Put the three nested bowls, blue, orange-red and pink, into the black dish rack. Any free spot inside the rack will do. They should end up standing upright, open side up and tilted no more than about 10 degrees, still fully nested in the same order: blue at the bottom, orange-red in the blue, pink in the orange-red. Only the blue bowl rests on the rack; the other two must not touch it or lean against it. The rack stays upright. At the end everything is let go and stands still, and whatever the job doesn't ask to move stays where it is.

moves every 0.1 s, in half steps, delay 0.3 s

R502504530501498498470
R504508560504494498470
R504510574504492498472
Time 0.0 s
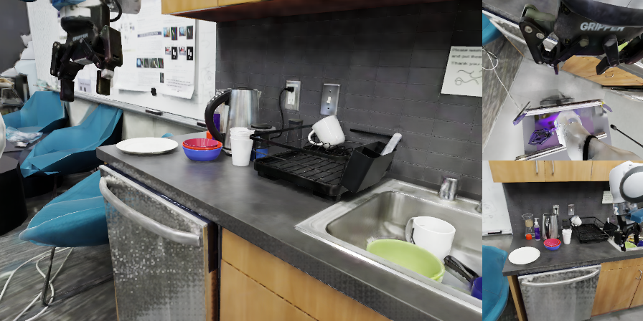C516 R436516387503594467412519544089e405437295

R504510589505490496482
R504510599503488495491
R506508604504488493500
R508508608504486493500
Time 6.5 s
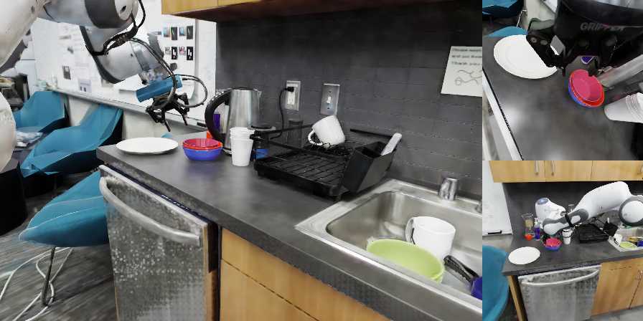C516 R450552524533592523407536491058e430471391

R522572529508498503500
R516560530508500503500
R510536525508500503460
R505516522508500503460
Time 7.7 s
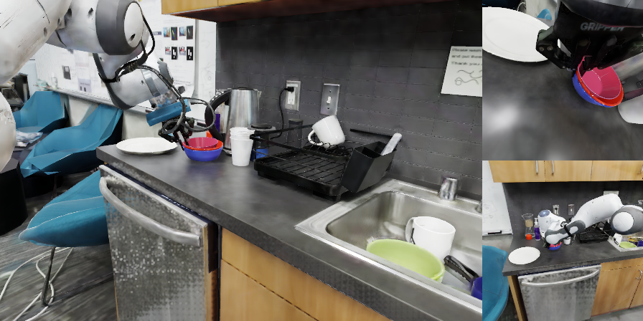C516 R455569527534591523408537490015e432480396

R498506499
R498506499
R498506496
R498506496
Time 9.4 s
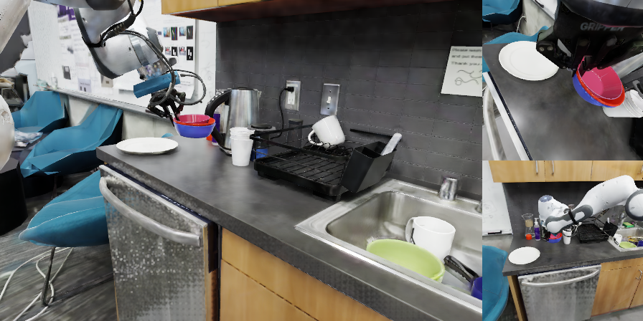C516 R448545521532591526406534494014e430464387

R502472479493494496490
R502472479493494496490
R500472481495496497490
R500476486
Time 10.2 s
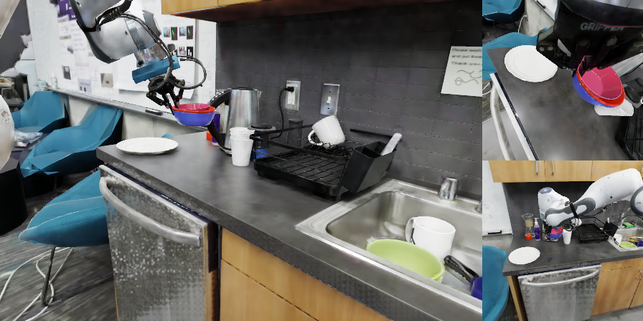C516 R449537519533591524407536491014e429460384

R501504503
hold
R502500504
R502500504
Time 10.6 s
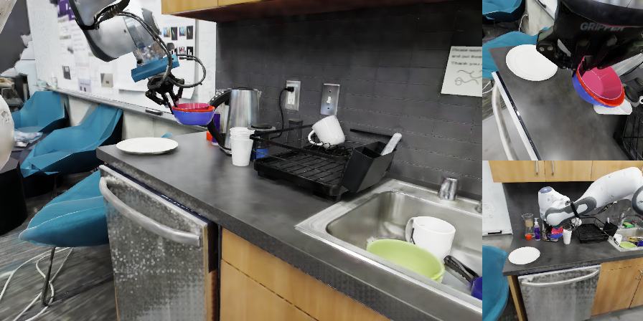C516 R448536518533591524407536491014e429459383

R502500504
R502500504
R502500504
R501500506
R525474495
R550450485
R574442475500504500490
R587442466500506500490
R586454461498506499490
R583472454496506499490
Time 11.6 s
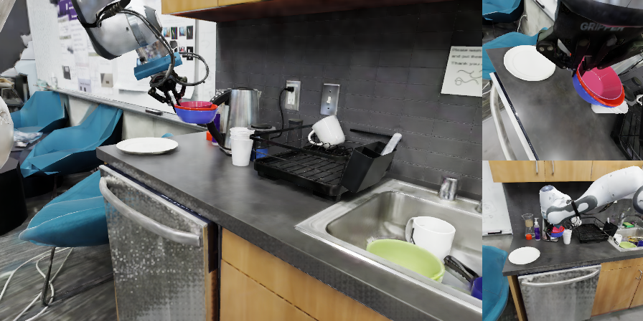C516 R452533517533591524407535492014e430458382

R580486452494508498490
R580492452496508499490
R581498450496508499490
R582498451496508499490
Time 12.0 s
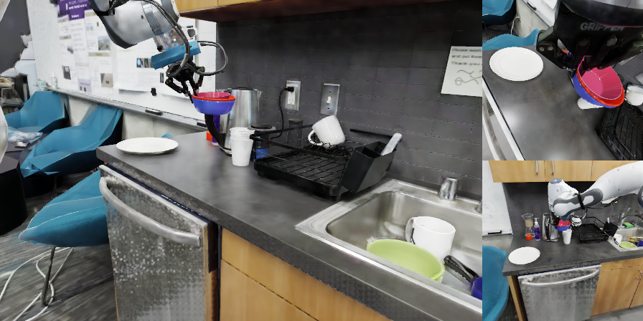C516 R467526513534591524407535497014e434455378

R583500454497508501490
R584500457498508499490
R582500459500510500490
R582498463500510500490
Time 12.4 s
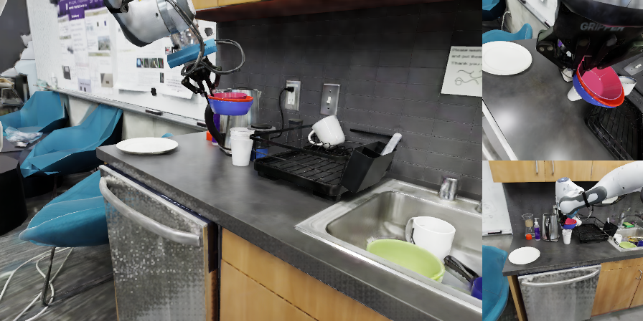C516 R480526507535591520407536502014e437453376

R581498465500508500490
R582498466500508500490
R582498466500508500490
R584498467501508498490
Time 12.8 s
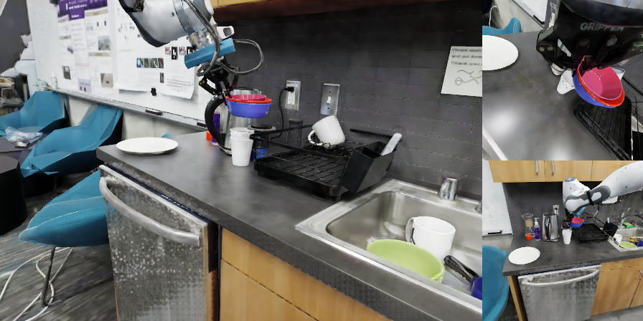C516 R494526501536592517407536508014e440453374

R585498470501508498490
R584498471503508499490
R584498474502508501490
R588498476502508501490
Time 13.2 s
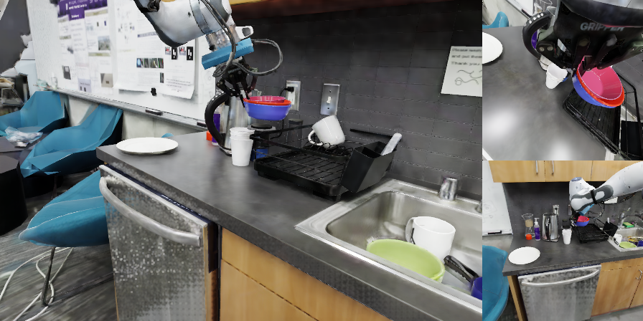C516 R508526494538592514408536514014e443453372

R588498479501508498490
R590502483501508498490
R591506486500508500490
R593510487500508500490
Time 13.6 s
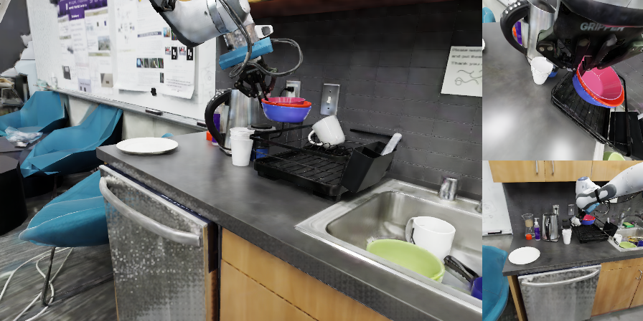C516 R521525488538592512409536520014e447453371

R591524488500506500490
R590538487500506500490
R583548490500506500490
R568566499
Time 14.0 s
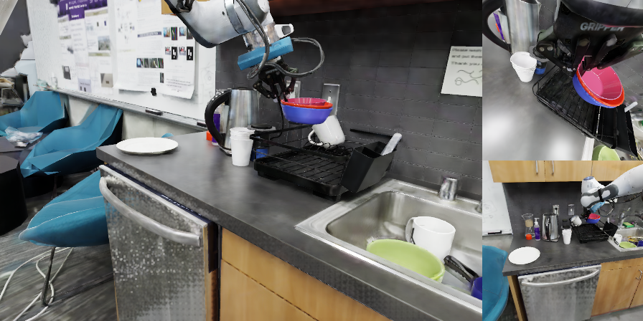C516 R535525482539591510410536526014e451455370

R553580506
R540590512
R526596515
R517598514
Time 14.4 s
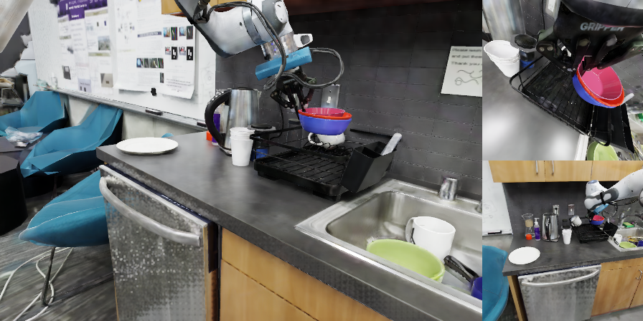C516 R546532477539592508411536530014e455458372

R510600514
R508586510
R506572509
R506544509501502496534
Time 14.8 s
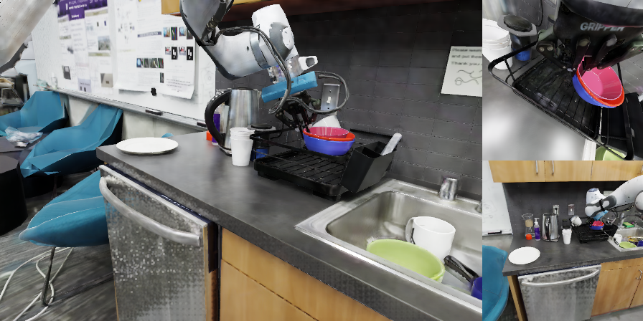C516 R549546478538592508411535529014e459463374

R504522508501502496535
R504510508501502496534
R504508508501502496525
R506508506501502496516
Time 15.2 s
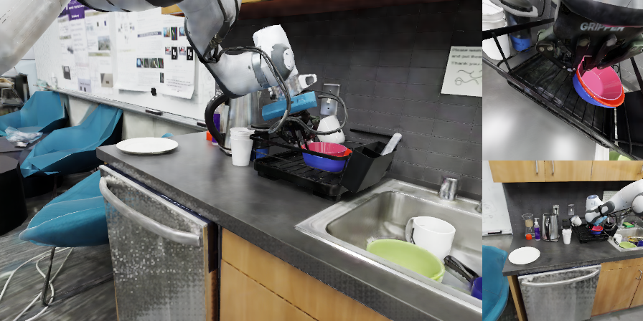C516 R549556478537592509410534528019e460467376

R506508506501502496508
R504508505
R501510506
R501510506
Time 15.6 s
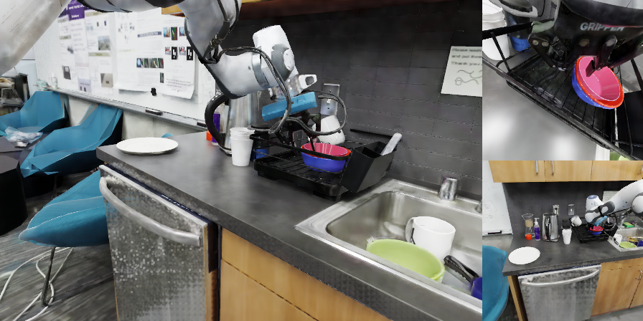C516 R549556478538592509410534528048e460467376

R501506503
hold
hold
R502496501
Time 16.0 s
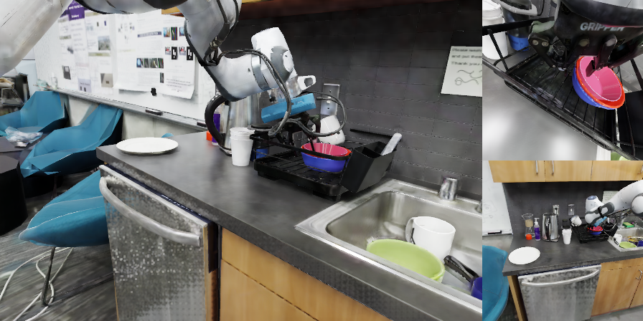C516 R550557479539592509411535529048e460467377

R493478500
R483458496
R466428490
R451404480
R430382464
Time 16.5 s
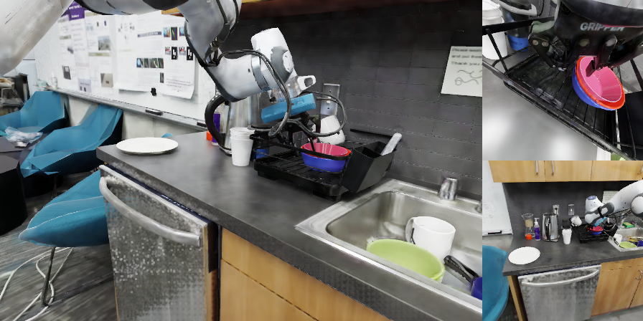C516 R550556479540591509411536529048e460467377

R416374449495502504500
R426410449494502506500
R441450452493502507500
R458488458493502507500
